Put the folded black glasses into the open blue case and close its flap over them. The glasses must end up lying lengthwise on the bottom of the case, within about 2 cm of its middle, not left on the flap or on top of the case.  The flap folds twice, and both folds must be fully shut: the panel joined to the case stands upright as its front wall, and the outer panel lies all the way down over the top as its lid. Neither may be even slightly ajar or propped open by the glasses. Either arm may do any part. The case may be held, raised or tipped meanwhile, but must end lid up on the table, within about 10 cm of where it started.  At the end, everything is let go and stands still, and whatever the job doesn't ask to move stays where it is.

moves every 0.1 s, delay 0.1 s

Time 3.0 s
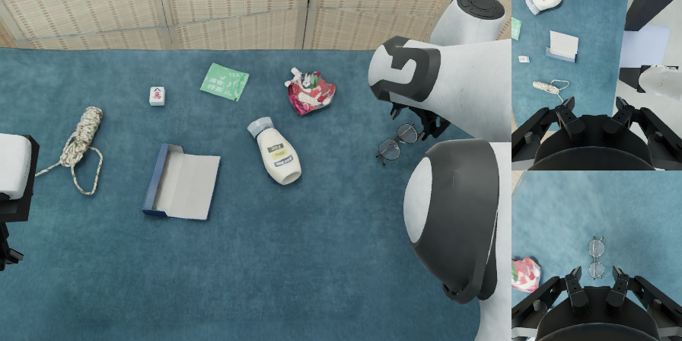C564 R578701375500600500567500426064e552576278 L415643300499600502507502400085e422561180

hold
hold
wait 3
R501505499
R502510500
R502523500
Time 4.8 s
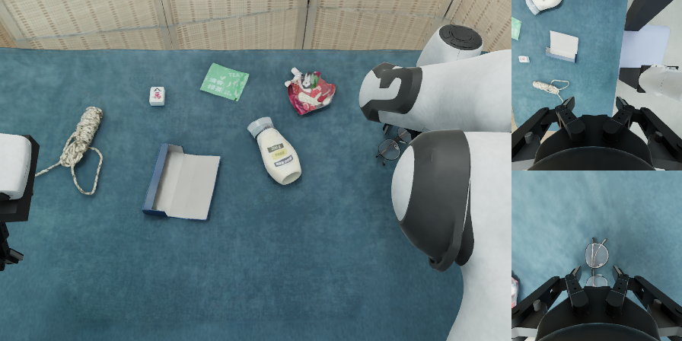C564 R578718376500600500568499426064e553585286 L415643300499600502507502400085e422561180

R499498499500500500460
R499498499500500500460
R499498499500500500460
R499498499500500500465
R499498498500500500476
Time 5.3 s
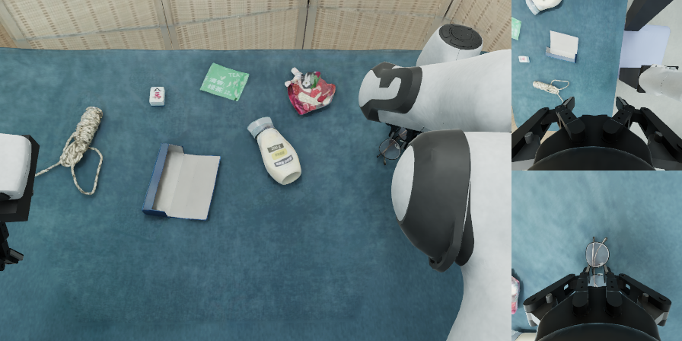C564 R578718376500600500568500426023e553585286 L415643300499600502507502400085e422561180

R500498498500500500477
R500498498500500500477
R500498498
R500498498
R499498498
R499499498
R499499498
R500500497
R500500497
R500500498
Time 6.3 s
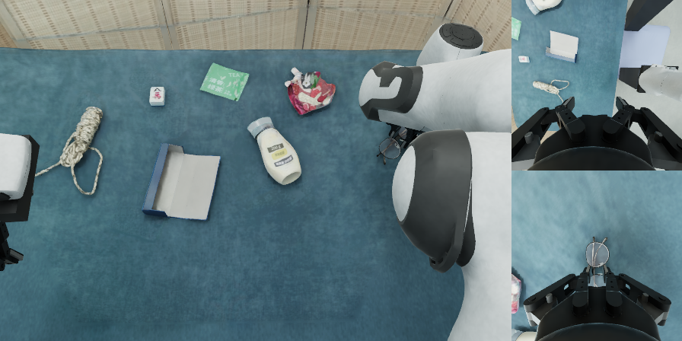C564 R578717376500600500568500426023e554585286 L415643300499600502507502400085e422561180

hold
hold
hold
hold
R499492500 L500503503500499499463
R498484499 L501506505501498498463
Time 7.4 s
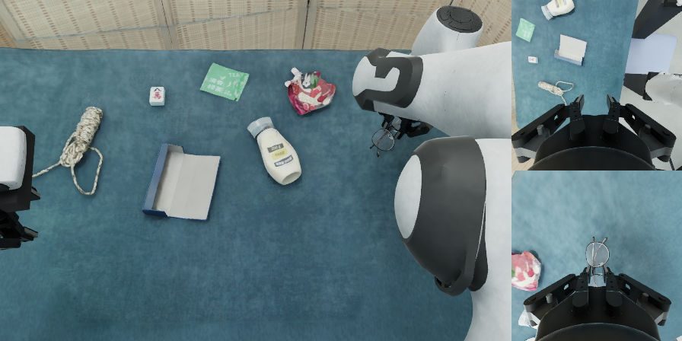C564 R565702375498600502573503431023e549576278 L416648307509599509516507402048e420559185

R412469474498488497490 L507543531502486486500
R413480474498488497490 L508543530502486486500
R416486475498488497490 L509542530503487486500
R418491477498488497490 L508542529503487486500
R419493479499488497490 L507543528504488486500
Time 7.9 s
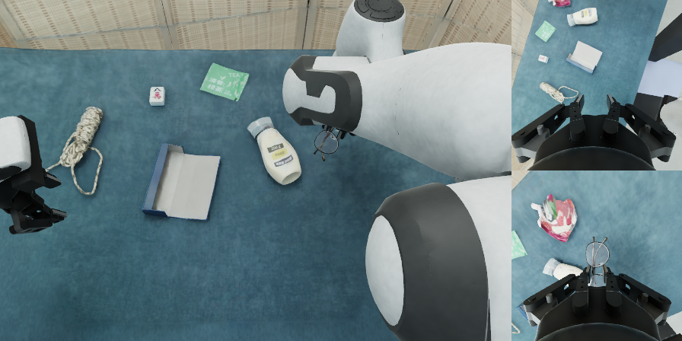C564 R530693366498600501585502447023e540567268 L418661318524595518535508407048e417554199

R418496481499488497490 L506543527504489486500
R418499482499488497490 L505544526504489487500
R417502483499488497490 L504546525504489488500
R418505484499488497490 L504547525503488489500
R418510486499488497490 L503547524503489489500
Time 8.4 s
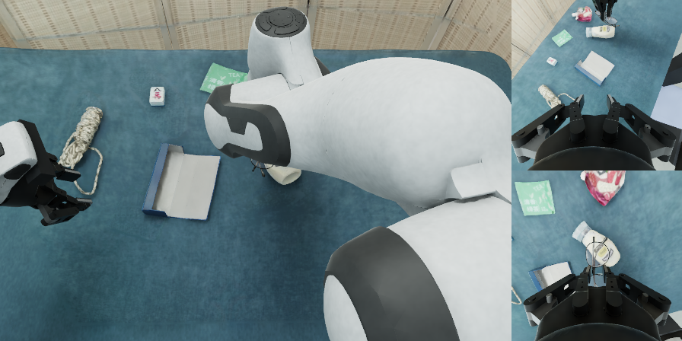C564 R496692357498600501594502465023e532566265 L421675327539587530552506415048e414552216

R417515489499488497490 L502547525503489490500
R418523493499488497490 L500547525503489491500
R419530497499489498490 L499547523503489492500
R431536501499492498490 L500544519503490492500
R442539505500496498490 L501539516503492493500
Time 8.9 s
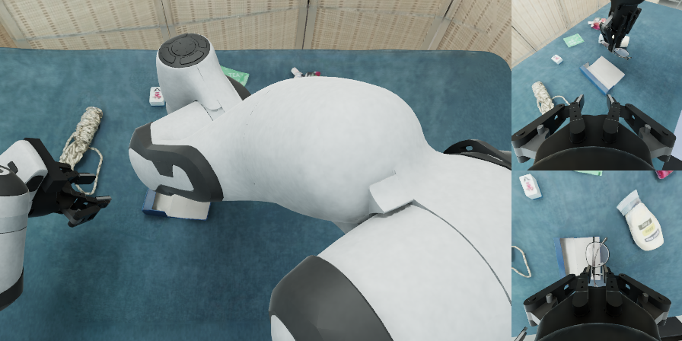C564 R465696348498600500599502484023e523569266 L422690333546579541565502424048e417554234

R461535510 L500529512502495495500
R474529513 L498521510501497497500
R485519515501502498490 L498512508
R492512515501503498490 L497507507
R494507514502503498490 L498505505
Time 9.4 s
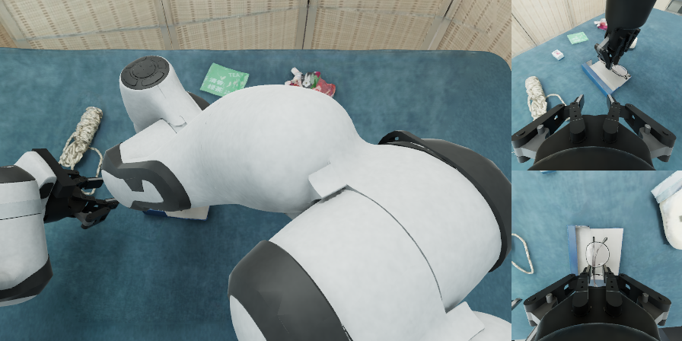C564 R456704347498600499599501487023e517575271 L423696335547576544569500427048e419557244

R495506512502503498490 L498505504
R496507511501503498490 L498505503
R496507511501503498490 L498505503
R496507509501502498490 L498505503
R497507507 L498505502
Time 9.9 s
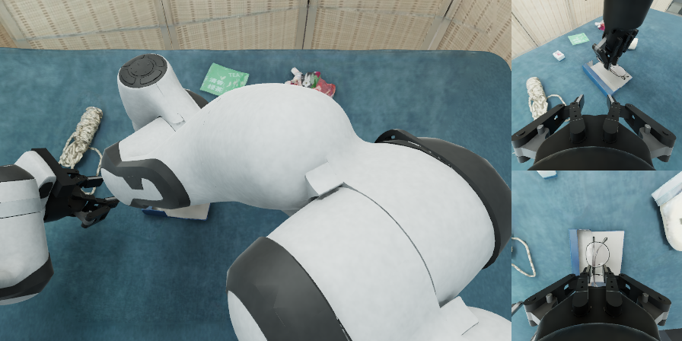C564 R455705349499600500599501485023e517577272 L423697336547576545569500427048e420557245

R499505504 L499504502
R500502501 L499502501
R502499500
R502497499
R502496498 L501498499
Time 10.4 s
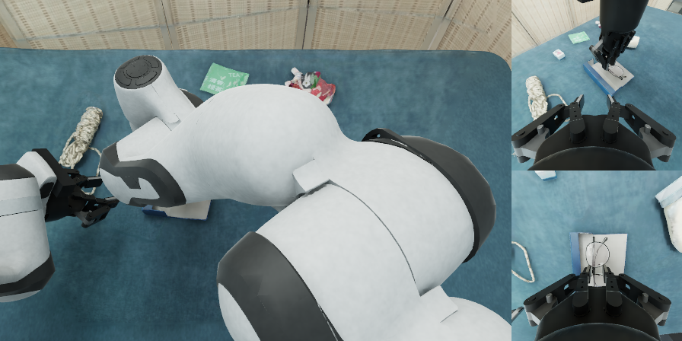C564 R454707350500600500599500484023e515579274 L422698336547576545569500427048e420558247

R502497498 L501498499
R502497498 L501498499
R502497498 L501498499
R501497498 L501498499
R501497498 L501498499
R501497498 L501498499
R501498498 L501498499
R501499498 L501498499
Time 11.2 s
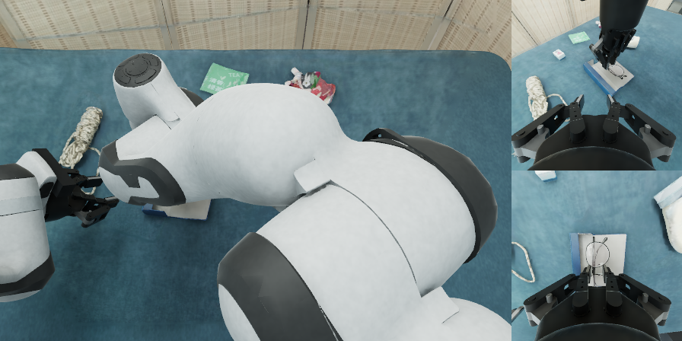C564 R454706350500600500599500484023e515578273 L422698336547576545569500427048e420558247

R501500497 L501498499
R501501497 L501498499
R501501497 L501498499
R501500498 L500498499
L500498499
hold
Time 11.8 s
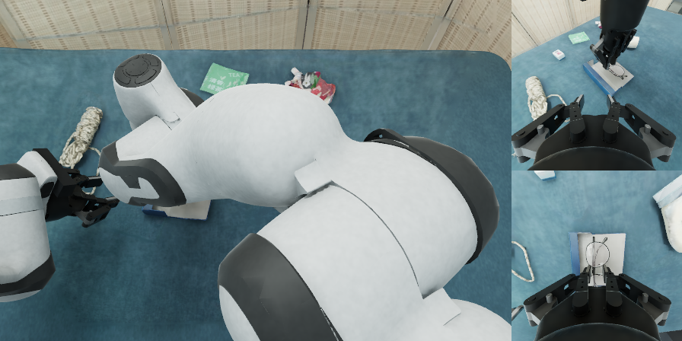C564 R455706350501600500599499484023e515578273 L422698336547576545569500427048e420558247

hold
hold
L500500498
L500501498
L500501498
hold
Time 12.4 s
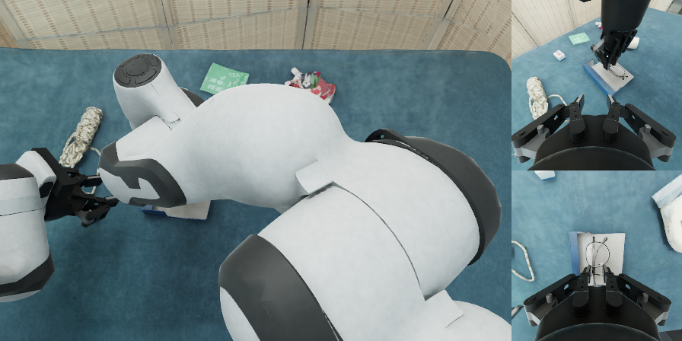C564 R455706350501600500599499484023e515578273 L422698336547576545569500427048e420557246

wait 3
R499504501
R498507501
R497516501
R496524502
R496530502
R495533503
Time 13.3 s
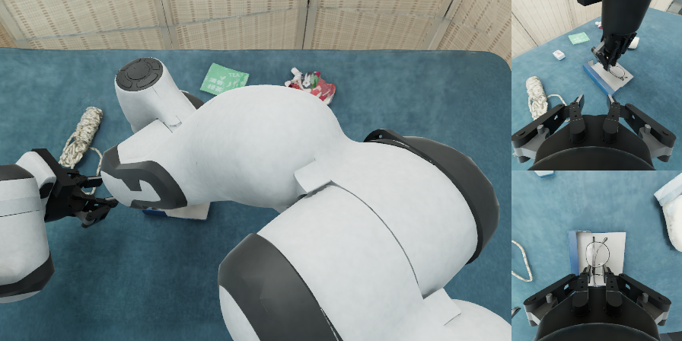C564 R455709349500600500599500485023e515579274 L422698336547576545569500427048e420557246

R495528504
R496521505
R496513507
R496508508
R496506508
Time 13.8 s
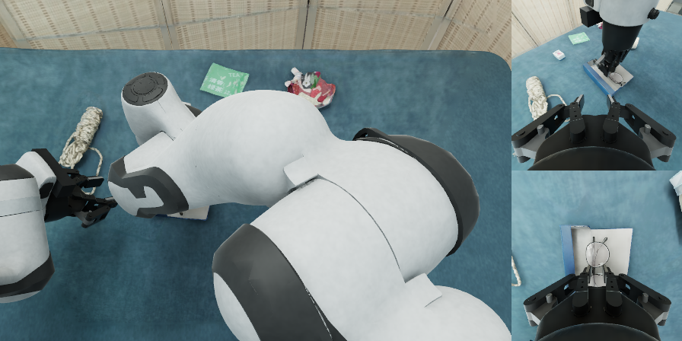C564 R455715348500600499599500485023e514582276 L422698336547576545569500427048e420557246

R496506508
R496506508
R496506508
R496505507500500500514
R497504504500500500511
R498502502500500500511
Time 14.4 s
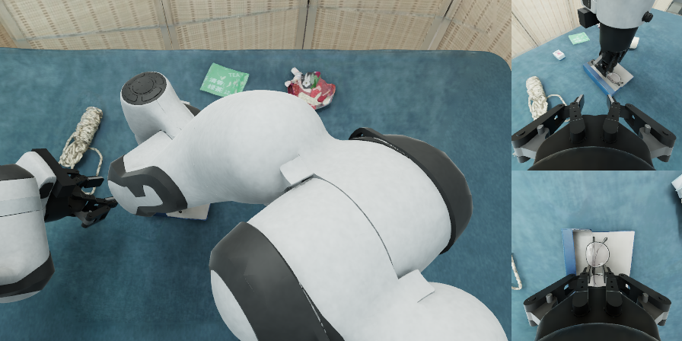C564 R454716350500600500599500485028e513583277 L422698336547576545569500427048e420557246

R500500500500500500506
hold
R501498499
R501498499
R501498499
R501498499
R501498499
R501498499
R501498499
R501498499
R501498499
R501498499
R501498499
R501498498
R501499498
R501500498
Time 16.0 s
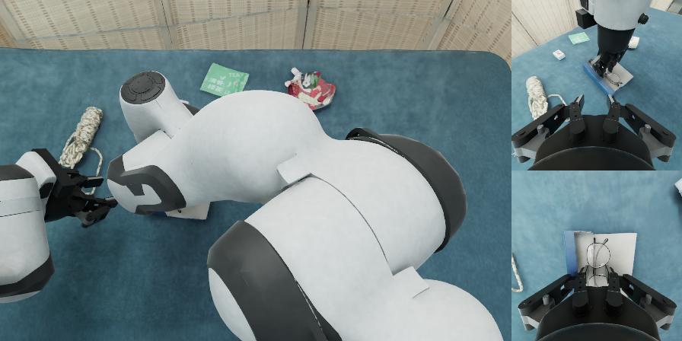C564 R453716350500600500599500485034e513584277 L422698336547576545569500427048e420557246

R502500498
R502500497
R502500497
R502500498
R501500498
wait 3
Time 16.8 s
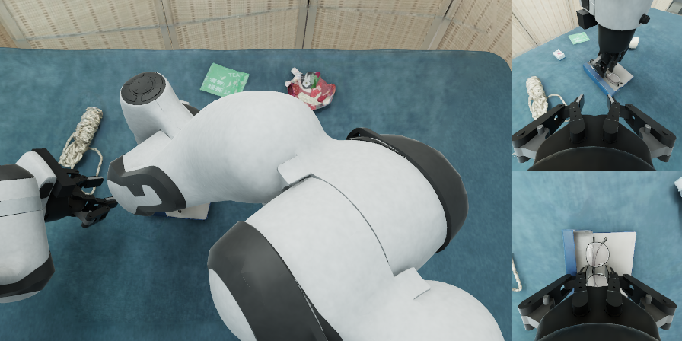C564 R454716350500600500599500485034e513583277 L422698336547576545569500427048e420557246

hold
R500497500
R500494500
R503484499
R507476497
R514471494501493500500 L502500500500498500500
R520469491502486501500 L503500499500497500500
R527473488505470503521 L507500499500493499500
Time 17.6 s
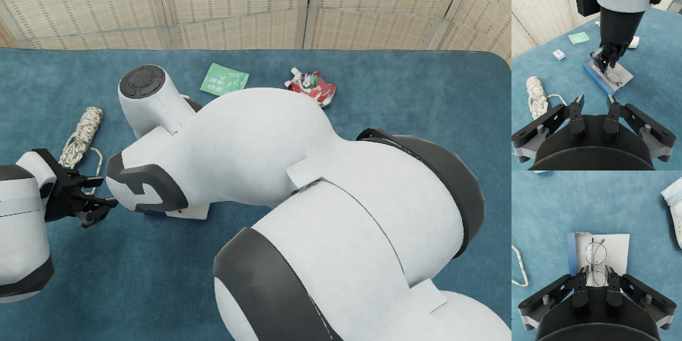C564 R456709350500600502599500488034e516578274 L422698336547576545569500428048e420557246

R531478486507458506521 L512499498500488499500
R534486486510449508520 L517499496501484499500
R537492485511446508509 L521499494501481500500
R537497485512445508500 L523500493501480500500
R535500486512444508500 L522500492501479501500
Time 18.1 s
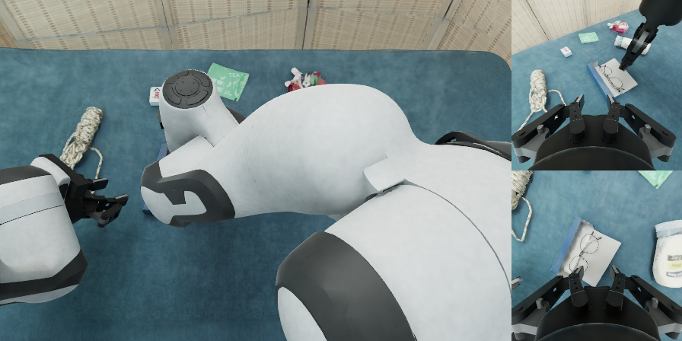C564 R469704346488599509588506546055e529570269 L427698336537576554583499445048e422557245

R532504487512445508500 L521501494501479501500
R529506490512447508500 L519502495501479501500
R522509493511454508500 L517504499501482501500
R514511497510460508500 L515505503501484501500
R502512502507471507500 L512508506501487501500
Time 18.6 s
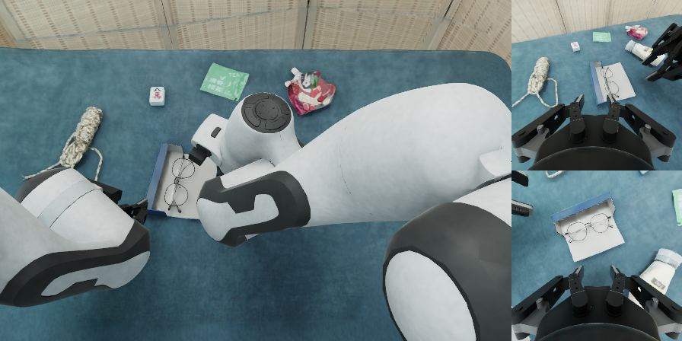C564 R483706340476597509542502591055e544568270 L436699332521575562595499469048e426557244

R494511505505480507500 L509511508500489502500
R489507508503488506500 L505516510500491502500
R487503509503493506500 L503520511500492503500e564517509
R488501511502496505500 L504523513500492503500e572521510
R490499512502497504500 L505524516501493503500e577525509
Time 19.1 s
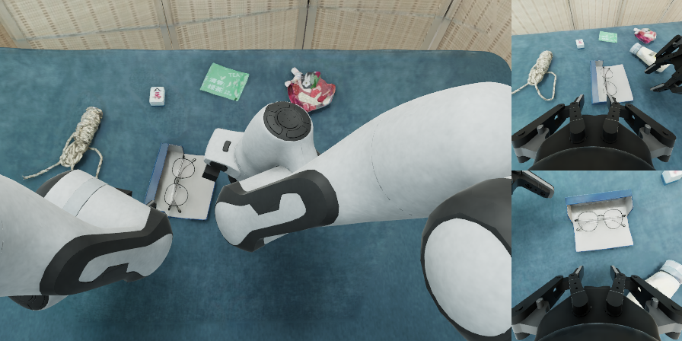C564 R483709339472596507527501596055e550570272 L438702330516576563598496480048e434559245

R492500512502497504500 L504523519502494504500
R493500512502498504500 L500522521503496505500
R495502510501499503500 L495519522503496504500
R497502506 L493516522503496503500
R498502502 L494512520503497503500e544524504
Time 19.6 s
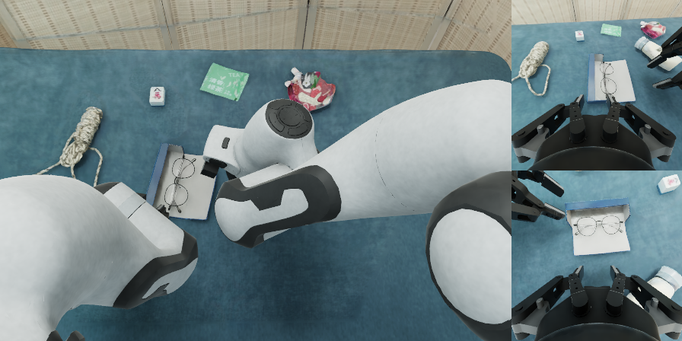C564 R482709342469595508525500597055e551572274 L440709331511577563599498485048e450564246

L497509518503498502500e543524500
L499507516503499502500
R500498499 L501506515503501503500
R501498499 L500504515503501503500e533519497
R502498499 L499502515503502503500e527516498
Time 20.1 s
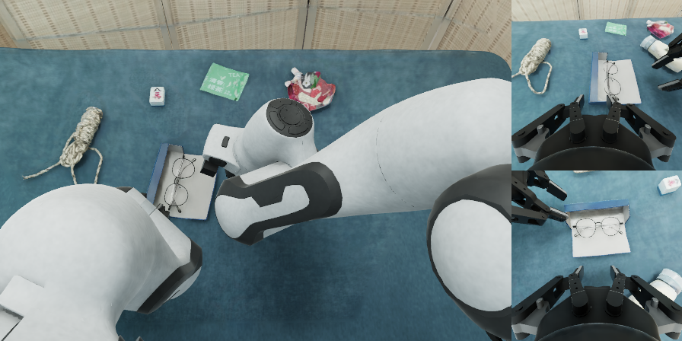C564 R481709342468594508525501597055e552573275 L440711332510577563599498488048e457567247

R502498499 L498502515503502502500
R502498499 L498502515503502502500
R502498499 L498502514503501502500
R502498499 L498503511502501503500
R502498499 L498504507501501503500
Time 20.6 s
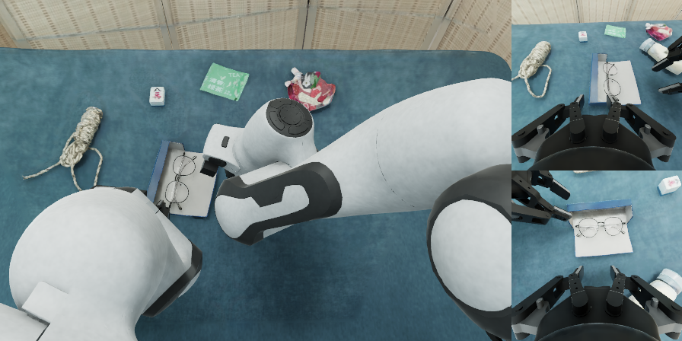C564 R481709342468594508525500597055e552573275 L440711335510575565599498487048e460569246

R502498499 L498504503
R502499499 L498503501
R502499498 L498501499
R501500497 L498499498
R501501497 L499498497
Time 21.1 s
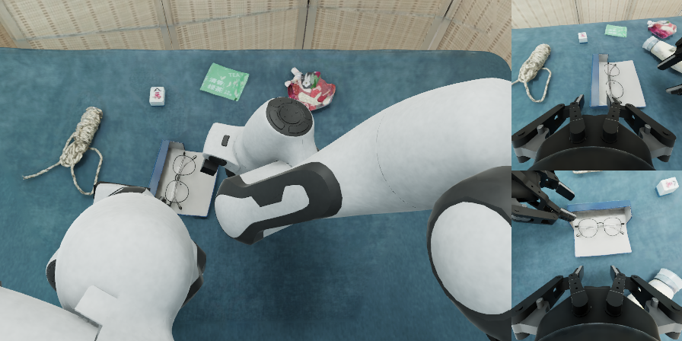C564 R481708342468594509525500597055e552572275 L439712337509575565599501486048e465572247

R501501497 L499497497
R501501497 L499497497
R501501498 L499497497
L500498497
L501498497
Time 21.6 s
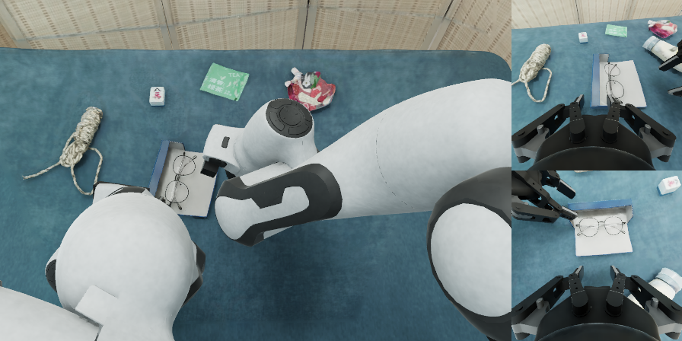C564 R481709342468595508525500597055e552572274 L439712337508575565599501486048e464572247

L501498497
L501498497
L501498497
L501498499
hold
hold
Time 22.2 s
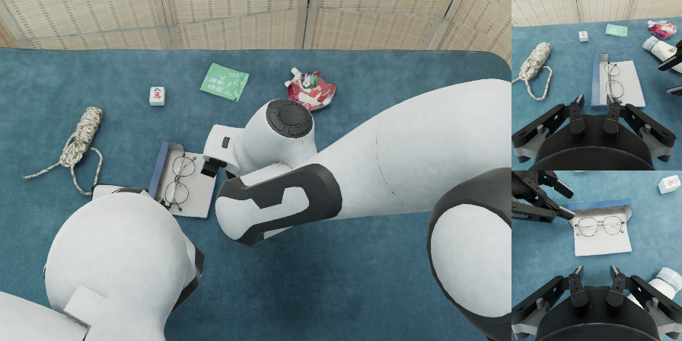C564 R481709342468595508525500597055e552572274 L439712336509576565599500487048e463571246

hold
hold
hold
hold
L501500501500500501460
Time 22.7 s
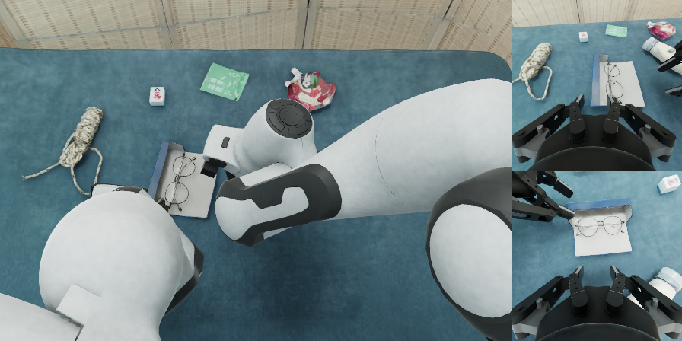C564 R481709342469595508525500597055e552572274 L439712336509576565599500486048e463571246

L500500501500500501460
L501500501500500500460
L501500501500500500468
L501500501500500500481
L500500501500500500481
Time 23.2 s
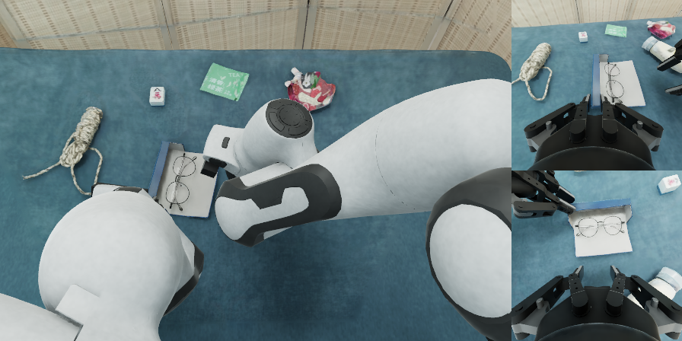C564 R481709342469595508525500597055e551572274 L439712336509576565599500486019e462571247

L500500501500500500481
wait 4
R499500502 L500497501
R499501504500501500500 L499494501500501499490
R498501502500504500500 L497490502500503497490
R497500499500506500500 L495487502499506494490e483488497
R494499494500509501500 L491485504498509490490e470483502
R492498490501511501500 L489485504498511486490
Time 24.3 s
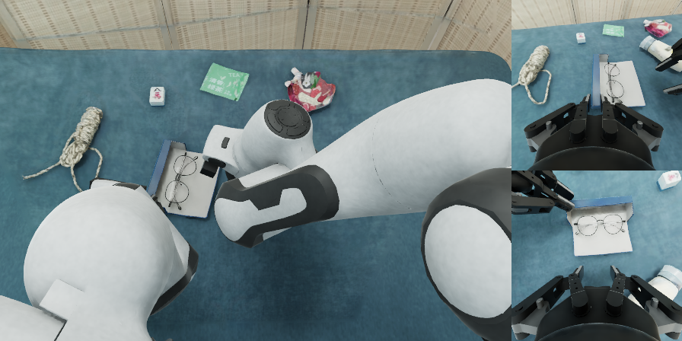C564 R481709341470595508530501595055e549572274 L438709338514577563598499479019e458569248

R491498484502515501500 L486488503496514482490
R490499479502518501500 L485490502495516480490
R489498476502520500500 L485492504492518478490
R488497474501521500500 L487494505491520478490
R487496475501522500500 L490496508488521479490
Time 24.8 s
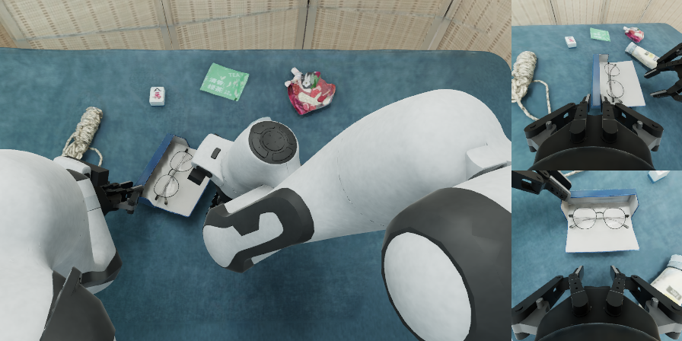C564 R476710335472595515550501587055e540569270 L431706341545574550586478455019e446567255

R486496476502522500500 L491499513487521481490
R486497478502522500500 L493506516484521485490
R485499479501522501500 L494515517482522488490
R486500481501520501500 L498522515481521491490
R488501483501518501500 L500526513481520493490
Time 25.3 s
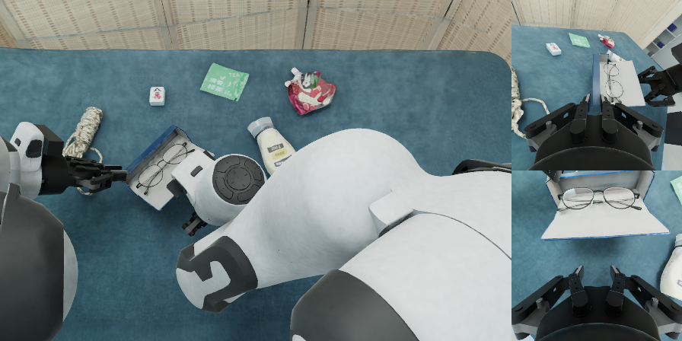C564 R469708327478595523572500569055e525565261 L426699348572564527563456436019e437572267

R491498490501513500500 L502526508483516495490
R493495496501510500500 L503523505485513497490e501539535
R493499505500506500500 L504519500488508498490
R493504513500504500500 L505514497490504499490
R492509518 L505510494491502499490
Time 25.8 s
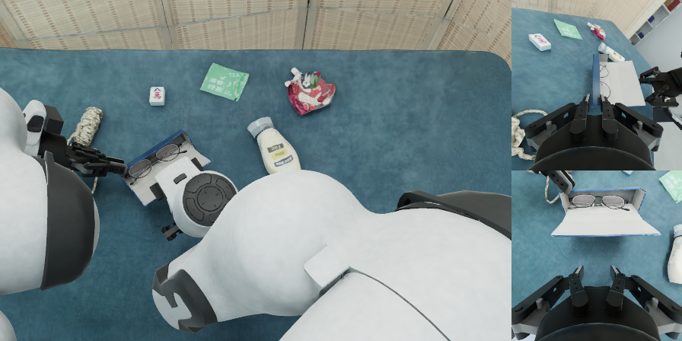C564 R464705326480594527580500560055e518564255 L425703352577563510551448431019e435583278

R490514522 L506508492492501499490
R490517519 L506508491492501499490
R491520515 L506509491492500499490
R494521510 L504509493493500500490
R497520506 L502508496496501500490
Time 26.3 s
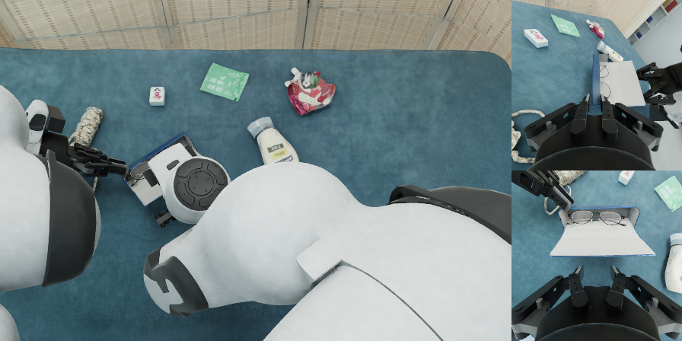C564 R461705331480594528581500559055e517566256 L426704351578562506550444434019e435584280

R499518503 L502505498
R499516502 L501502500
R500515502
R499514502 L500497501
R499511502 L499497500
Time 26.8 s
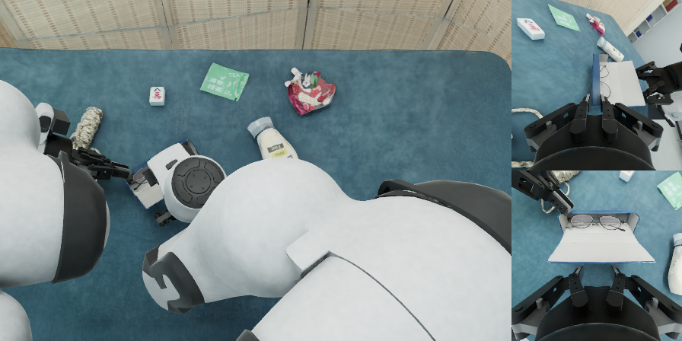C564 R461708332481594527581500559055e515567258 L427706350578562504549442435019e436586281

R499506502 L499497500
hold
R499498500
R500496499
R501496499
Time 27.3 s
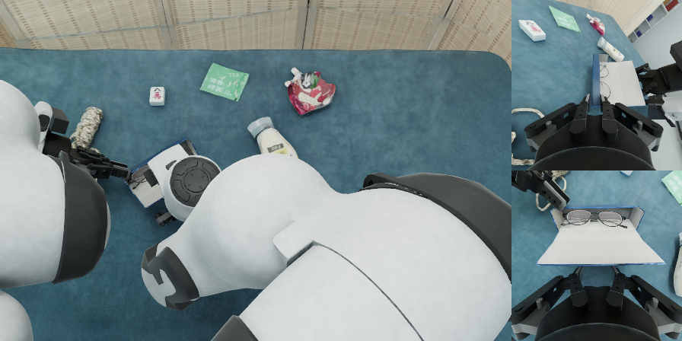C564 R460710333481595526581500558055e513569260 L426706351578562504549443435019e436586281

R501497499
R502497499
R502497499
R502497499
R501497499
R501497498
R502497498
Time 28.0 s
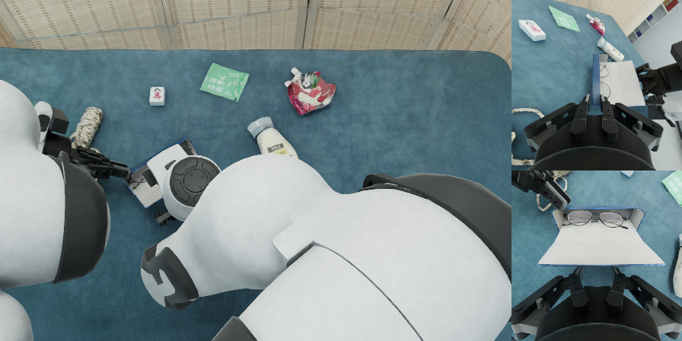C564 R460710333481595527581500559055e514569260 L427706351578562504549443435019e436586281

R502498498
R502499497
R502500497
R502501498
R501500499
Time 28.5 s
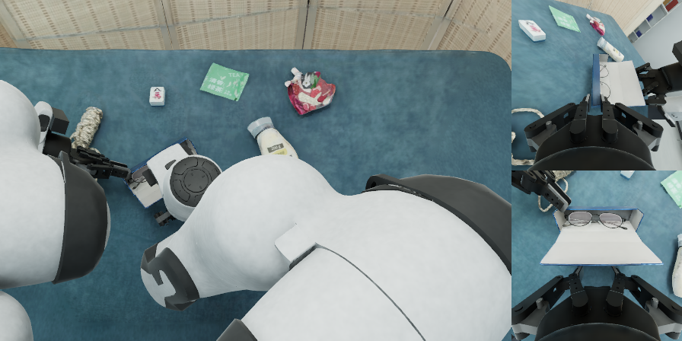C564 R460709332481594527581500559055e514568259 L427706351578562504549443435019e436586281

R501500500
hold
hold
hold
hold
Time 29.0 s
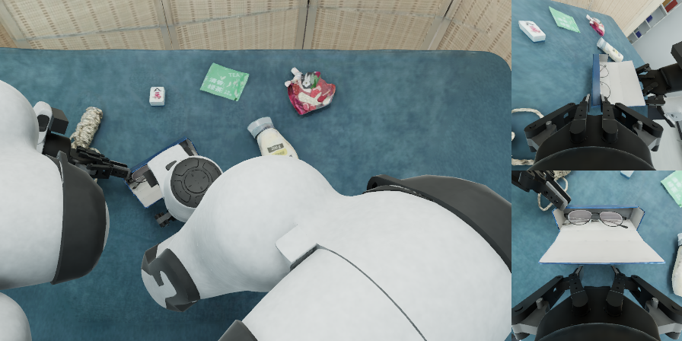C564 R461709332481595527581500559055e514568259 L427705350578562504549442435019e437585280

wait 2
R500500502 L500501500501500501490
R500499503500498500500 L500501500502500502490
R498499505 L501501499505500504490
R496499506 L501501498508500506490
R494500507 L502500496512499508490
R492501507 L503499495515499510490
R491502507 L504499494517498511490
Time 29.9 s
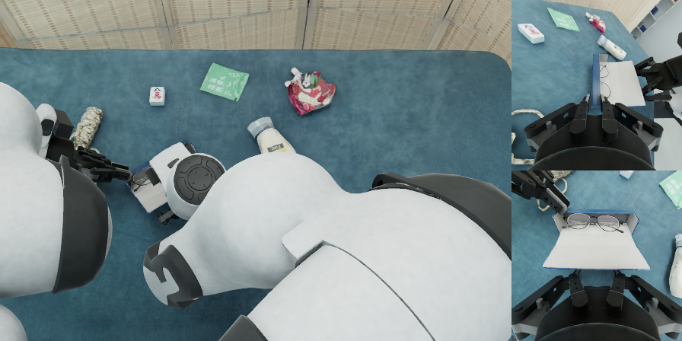C564 R461709333481594527580500560055e515568260 L427706350573568509553453429019e439582277

R492504507 L505499493518498511490
R492506506 L505500493519498511490
R493508506 L504501493519499511490
R492509506497500499500 L503502494518499511490
R492510507497500498500 L502503495518499511490
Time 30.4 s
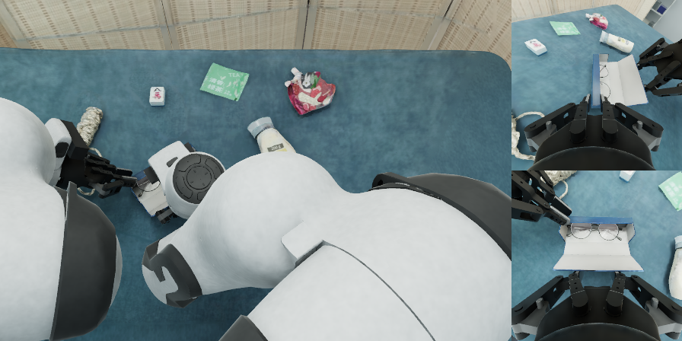C564 R461708334480594527580500560055e515568260 L430708347562575525558478422019e444575268

R491512508495500497500 L500503497516499510490e502488484
R491513510495500497500 L499503498514499509490e501491488
R489513512494500496500 L499502500511499506490
R488513514493500495500 L499501502509499504490
R487511516492500494500 L498501504506499502490
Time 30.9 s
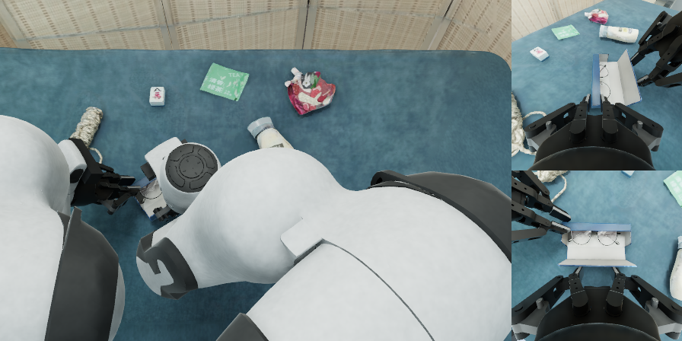C564 R460709334484596522580500560055e514569260 L431711344554576536559497420019e445572263

R486509517492500494500 L498500506504498501490
R486507518492500494500 L498500507503498501490
R487505519491500493500 L498501508503498501490
R488505517491500493500 L498501508503499501490
R490506517491500492500 L498501507503499501490
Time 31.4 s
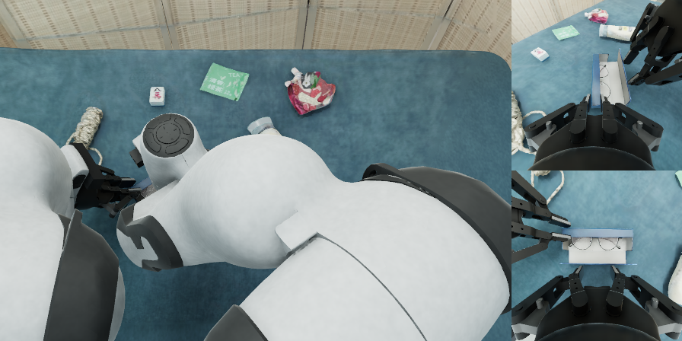C564 R457707337490599511580501560055e513570262 L431711344553576537560498420019e446572263

R491507516492500492500 L497501507
R493509515492500492500 L497501507
R495510513494500493500 L497501508
R496511512495500494500 L497501508
R498511511497500495500 L497501507
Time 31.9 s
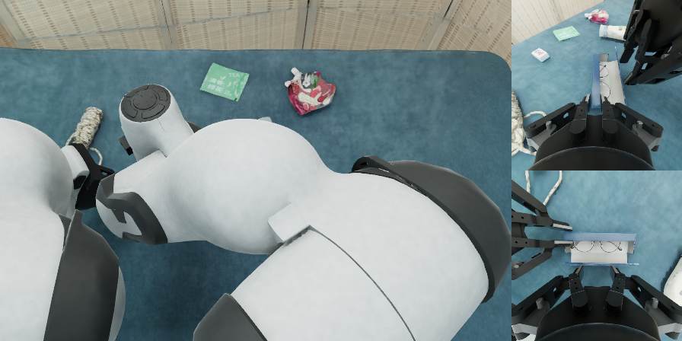C564 R455706339496600502580502560055e512572264 L431711344553576539560499420019e446572263

R499511510498501496500 L497502505
R499510509499501496500 L498502504
R499510509499500497500 L498502504
R499508508500501497500 L498502503
R499506507 L499502503
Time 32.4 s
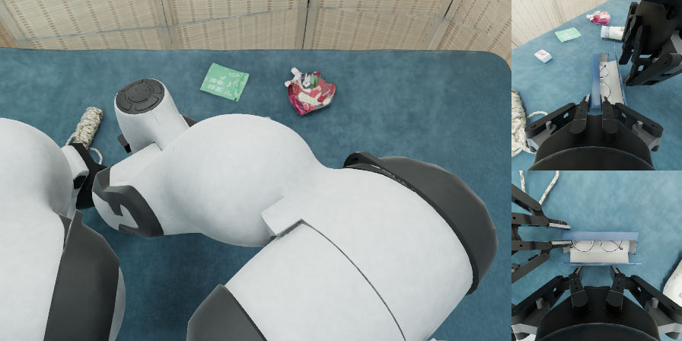C564 R454708340499600500579501561055e510574266 L431711345552575540561500420019e446572263

R499504504 L499502503
L499502502
L500502501
R500498498
R500498497
